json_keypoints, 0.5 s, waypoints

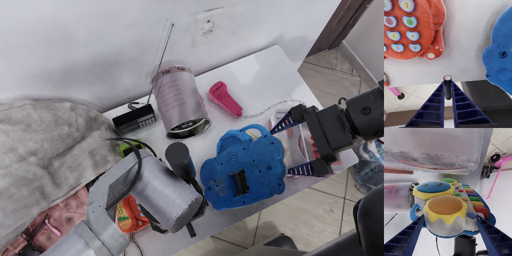R 264 -48 162, 15 69 -71, -98 21 0, 88. L 225 196 65, -11 -8 -99, 1 -100 8, 13. Camera 186 199 746, 33 -15 -93, -42 -91 0
{"right": {"points": [245.9, -131.1, 247.1, 316.3, -59.5, 162.2, 211.0, -36.6, 162.5]}, "left": {"points": [238.2, 205.7, 183.6, 225.3, 179.4, 66.1, 224.9, 212.4, 63.4]}}

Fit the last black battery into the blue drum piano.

{"right": {"points": [245.8, -131.2, 247.0, 296.4, -55.1, 162.3, 231.0, -41.0, 162.4]}, "left": {"points": [261.1, 204.7, 216.1, 246.5, 125.4, 126.7, 248.7, 141.2, 114.6]}}
